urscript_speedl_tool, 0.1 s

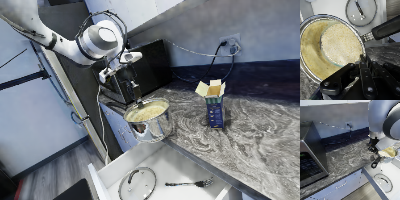R -113 222 551, 11 96 -26, -40 28 87, 7. Camera 356, -11 36 93, 95 30 0

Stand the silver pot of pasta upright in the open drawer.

speedl(in_tool([0.105, -0.200, 0.060, 0.06, 0.00, 0.07]), a=5)
rq_move(254)
